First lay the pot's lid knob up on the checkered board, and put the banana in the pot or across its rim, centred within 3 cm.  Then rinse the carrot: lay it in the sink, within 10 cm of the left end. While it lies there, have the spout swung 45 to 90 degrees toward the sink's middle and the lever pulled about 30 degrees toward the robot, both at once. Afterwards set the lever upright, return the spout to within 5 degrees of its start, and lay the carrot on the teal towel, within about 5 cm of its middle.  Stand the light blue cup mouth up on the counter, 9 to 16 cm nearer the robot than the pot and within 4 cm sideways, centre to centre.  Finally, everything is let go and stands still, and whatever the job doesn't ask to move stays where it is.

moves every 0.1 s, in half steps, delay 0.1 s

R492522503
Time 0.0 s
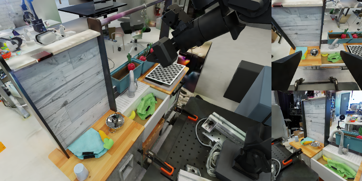C541 R514555353438563547560499580086

R483544508
R472574513500498500491
R466592516500498500491
R459604519500498500492
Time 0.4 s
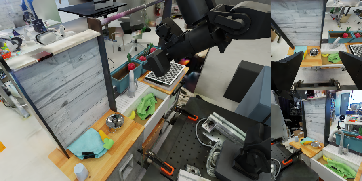C541 R510568355438564547559499580074

R457608519
R457608519500498500490
R457608519
R457608519500498500491
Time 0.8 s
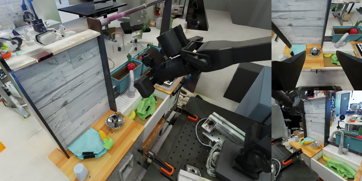C541 R501590359438564546558498581060

R457608519
R457608519500496500490
R457608519
R457606519500498500491
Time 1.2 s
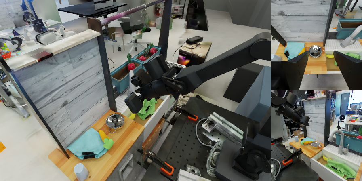C541 R493613363438564545557498582048

R457606519
R455606521500498502490
R455606521
R460598517500496500491
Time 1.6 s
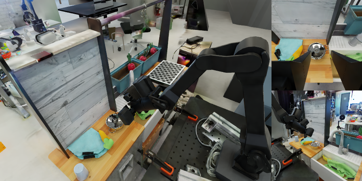C541 R485635366437564544556498583036

R462588517
R472562513500498500495
R481542508
R492520503
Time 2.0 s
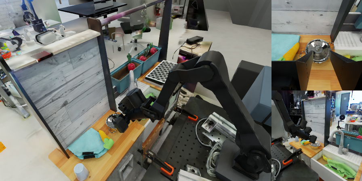C541 R480649369437565543555499583032

R496506501
hold
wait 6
R487512506
R474522513
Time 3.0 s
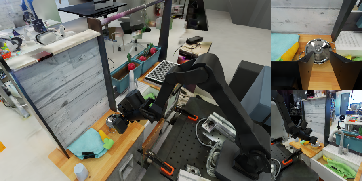C541 R479650369437564543555499583032

R468530516
R465534518
R472534517
R478530513
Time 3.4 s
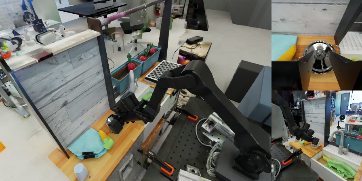C541 R472657373436564543555499584032

R487526506
R493524505
R498514504500500500495
R498504500500500502495
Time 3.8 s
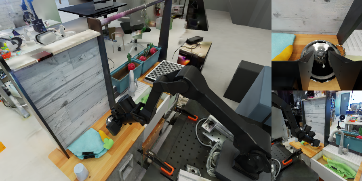C541 R470661373436564543555499584031

R500500500500500500495
R502500500500500500495
R502500500500500500495
R500500498500500500495
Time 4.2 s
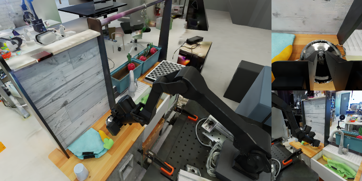C541 R470661373436564543555499584020

R500500500500500500495
R500500500500500500495
R500500500500500500495
R500500500500500500495
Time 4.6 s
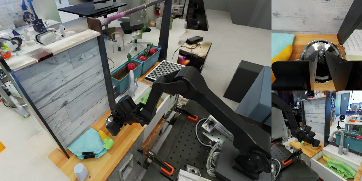C541 R470661373436564543555499584016

R502500502500500500507
hold
hold
hold
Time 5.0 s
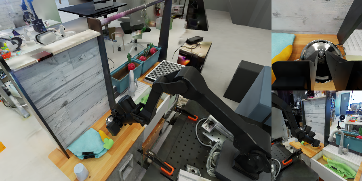C541 R470661373436564543555499584016

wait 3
R500488498
R500476500
R517462506500502500500
R532454514500504500500
R557460542498512500500
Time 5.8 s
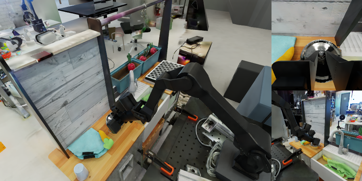C541 R474654375437564544556499583016

R575468564498518498500
R584480581500522498500
R582490583500522500500
R580498585500522500500
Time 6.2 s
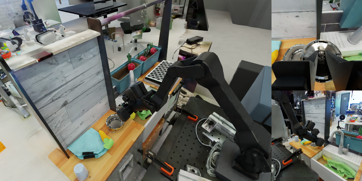C541 R489650389444565551567499574016

R578494588500520500500
R575494590500520500500
R576494588500522500500
R578496588500522500500
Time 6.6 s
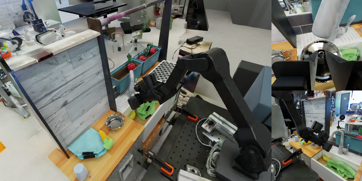C541 R504649407452565559577499563016

R578496588500522500500
R578496588500522500500
R577494590500522500500
R577494590500522500500
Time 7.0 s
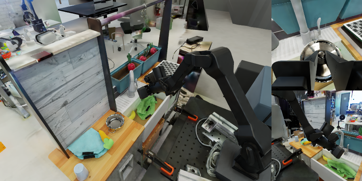C541 R520648425462565566586499551016

R578496588500522500500
R576494588500522500500
R576496588500520500500
R576494588500522500500
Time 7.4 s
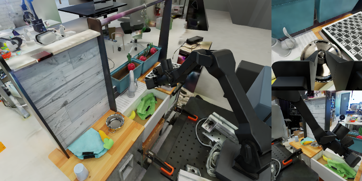C541 R534648442471565570592499538016

R576494588500522500500
R576500588500522500500
R578510588500522500500
R559524574500516500500
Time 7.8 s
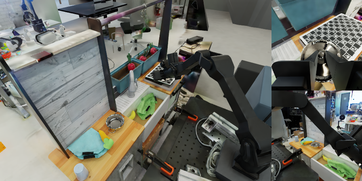C541 R550648460483565574597499524016

R541534560500512500500
R518538531500506500500
R505532511
R500518500500500500521
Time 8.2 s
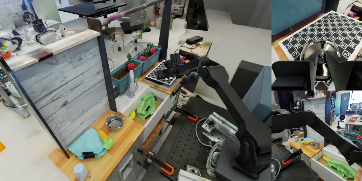C541 R555656467487565575598499518016

R500506500500500500521
R500498502502500500511
hold
hold
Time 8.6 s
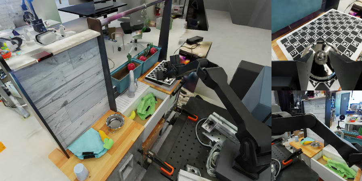C541 R555656467487565575598499518035

hold
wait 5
R501480492
R500458484
R481466455496504503500
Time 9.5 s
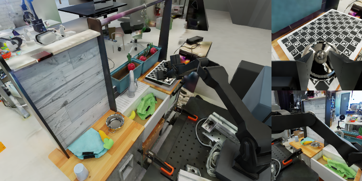C541 R555653466487565575598499518035

R465482429491508509500
R449512411489512511500
R443528406488512513500
R441538408488514513500
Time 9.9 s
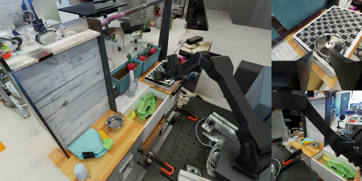C541 R547652450488569572599506511035

R441544410486514514500
R441544410488514515500
R439542410488512515500
R439544412488512515500
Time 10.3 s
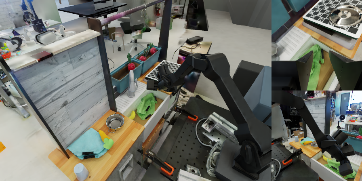C541 R535661431488574567599516501035

R436542413488512515500
R436544413488512515500
R436544413488514517500
R430540415484516518500
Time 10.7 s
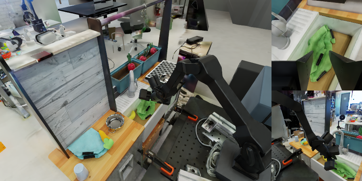C541 R522669414486577562596525490035

R424536418482518518500
R410526434471526519500
R400520447461532521500
R409520472458532515500
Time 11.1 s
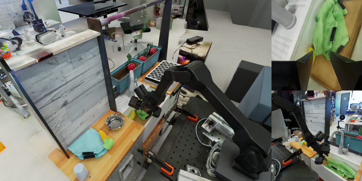C541 R505674400486586549589533468035

R421528488461526509500
R452530500475514503500
R477532503490506499500
R496524503
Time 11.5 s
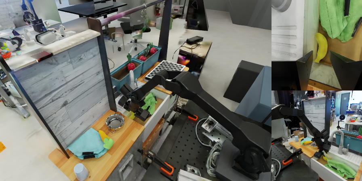C541 R494680399488593535583529451035

R498506502
hold
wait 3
R500508502
R498518502502498502500
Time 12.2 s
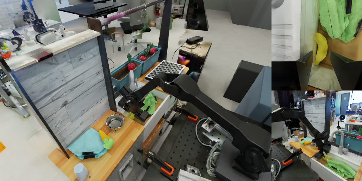C541 R494682399489593534583528451035

R498520504
R496518503501500504500
R498518502
R496520501501500504500
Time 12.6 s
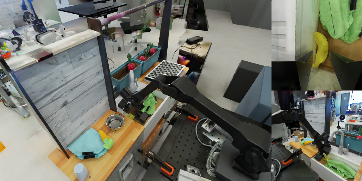C541 R493685399487593536583530452035

R496520501
R496514501501500504500
R498512502
R498514500501500504500
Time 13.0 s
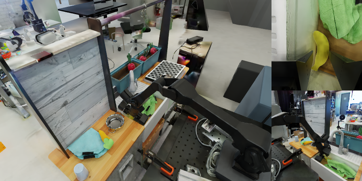C541 R493688400485592537582532453035

R498516500
R500518500501500504500
R500512500502500502495
R498504500502500502495
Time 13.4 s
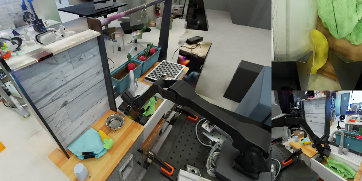C541 R492691400482591537581535453033

R500502500500500500493
R502502500500500500493
R500502500500500500495
R500504498500500500493
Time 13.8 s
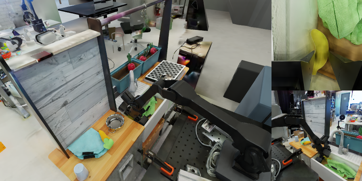C541 R492691400482591538581535453028

R500502500500500500495
R500502500500500500495
R500502500500500500507
hold
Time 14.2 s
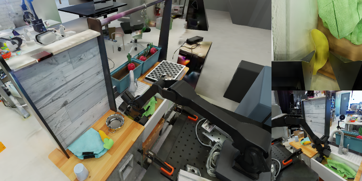C541 R492691400482591538581535453027

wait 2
R500496502
R498490502
R498484500500500498500
R502478498499500496500
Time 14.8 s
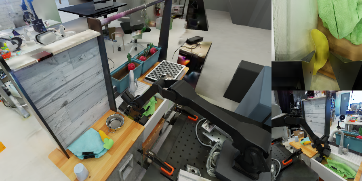C541 R492690400483591538581535453027

R504476497497500494500
R502472496495500493500
R505470495495500493500
R505470495
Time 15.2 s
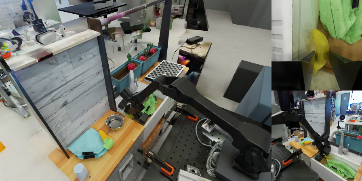C541 R493684399487593535583530452027

R512466500504500497500
R520458504510502497500
R519432494520500501500
R518410482524498503500
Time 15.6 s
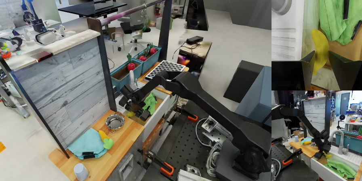C541 R497675399488590541583532453027

R492412453513494506500
R462420433501492510500
R436436419493490511500
R428448416488490513500
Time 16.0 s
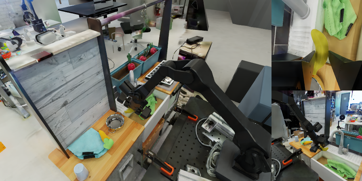C541 R490659388481588544583539460027

R424466414487492510500
R422480414489492509500
R434508445491496505500
R442528477496498503500
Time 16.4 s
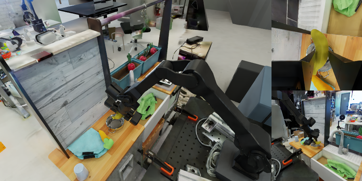C541 R475655372473589537583541461027

R472538498
R486532500
R498518502500500500516
R498506502500500500516
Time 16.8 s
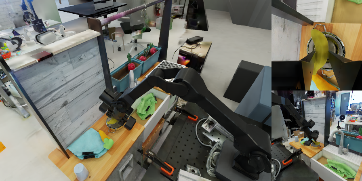C541 R472661372474590536583540461034

R498500500500500500508
hold
hold
hold
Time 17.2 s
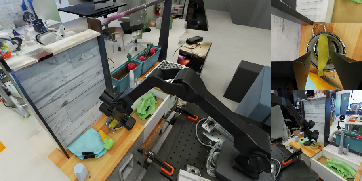C541 R472661372474589536583540461041

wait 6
R507478495
R516458486
R509454459502474496500
R502462438507452489500
R494480419510436483500
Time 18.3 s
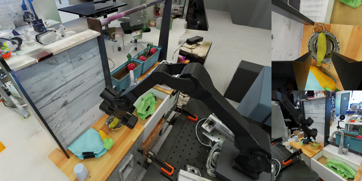C541 R473653365471590533589538475041

R489490412510432483500
R487502412508424481500
R483502413510416481500
R483504439510424483500
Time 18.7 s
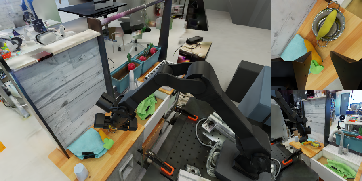C541 R471652348467592522593527526041

R483508460508434483500
R488506486506454487505
R491504495505468493505
R496504498502484496500
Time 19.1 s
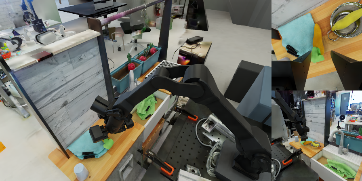C541 R468653344469594515580517558046

R500502500500494498500
hold
hold
hold
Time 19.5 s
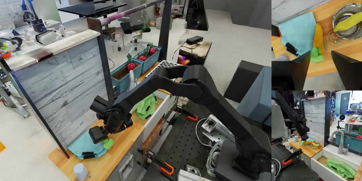C541 R468653344469594514579516560046

hold
R487516508500504502500
R474530515500506502500
R469542518500508502500
R472548517500506502500
R483542508
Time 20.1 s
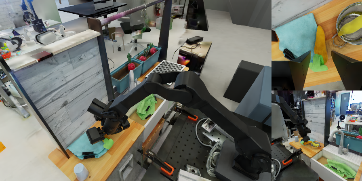C541 R463661347469594515581518556046

R492534501
R496516498500500500495
R498506500500502500495
R500500502500502500493
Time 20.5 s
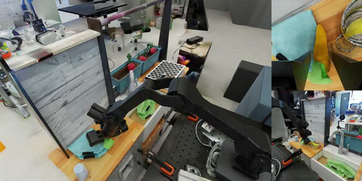C541 R462665347469594515581518556039

R500500500500500500493
R502500500500500500495
R502502500500500500493
R500500500500500500493
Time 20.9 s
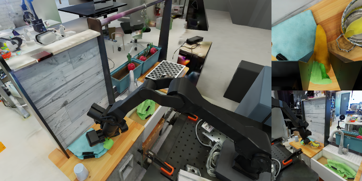C541 R462666347469594515581518555028

R500500500500500500493
R498498500500500500493
R500500500500500500495
R498498500500500500493
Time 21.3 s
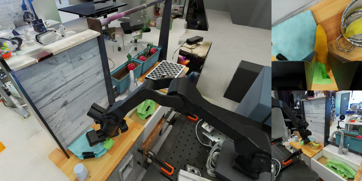C541 R462665347469594515581518555023

R502500500500500500495
R500498500500500500495
R502502500500500500507
hold
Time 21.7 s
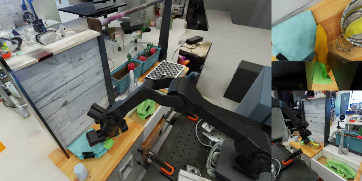C541 R462665347469594515581518555022

hold
hold
R506478497
R513458492502498500500
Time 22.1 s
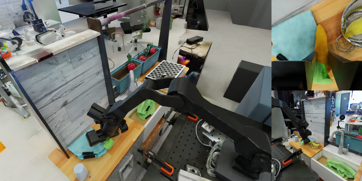C541 R463664347469594515581518555022

R535436507509494507500
R558428523514490514500
R576452550516490516500
R586478569512490514500
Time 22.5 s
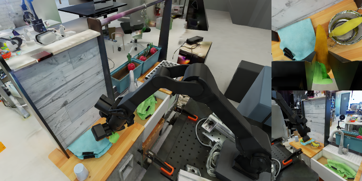C541 R472652351461590521577519561022

R589506578509492509500
R584514581507492507500
R578526582503492504500
R574534582501490504500
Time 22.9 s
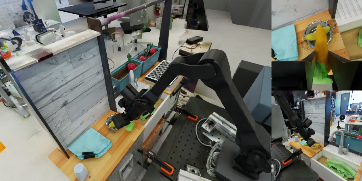C541 R489654367455586522572521566022

R574544582499490504500
R572548582498488504500
R550556585492486499500
R529566586489484495500
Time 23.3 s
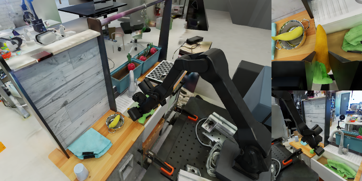C541 R503664384451586516566524571022

R511580556481482490500
R505592527475480487500
R496586501472480482500
R493574489470484482500
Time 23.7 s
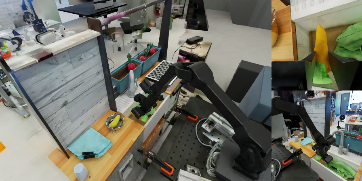C541 R504681391459591495559531574022

R493552489479490487500
R497538494491496493500
R500520498498498498518
R500506502500500500518
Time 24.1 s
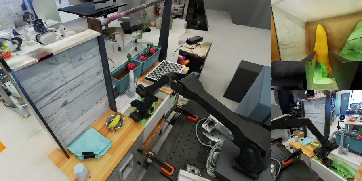C541 R503689389465592485558534574030

R500500502500500500510
hold
hold
hold
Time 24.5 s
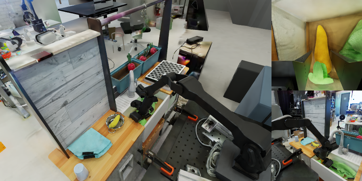C541 R503689389465592485558534574040

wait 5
R502480502505502505500
R505460507511504507500
R515438526530500514500
R525430543544498520500
